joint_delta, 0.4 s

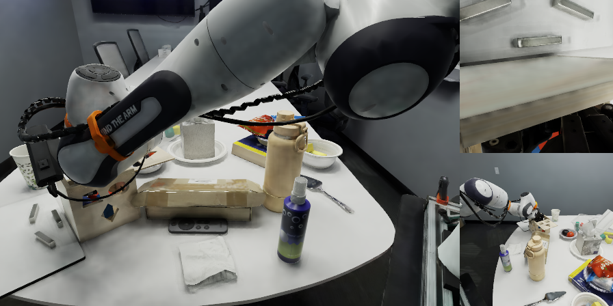R joints 44 67 -31 -69 30 154 119, 797 316 64, 47 3 -88, 85 -30 44, 0. Camera 189 568 450, 50 -75 -44, -82 -57 3

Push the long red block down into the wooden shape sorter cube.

R521525482485501587533499
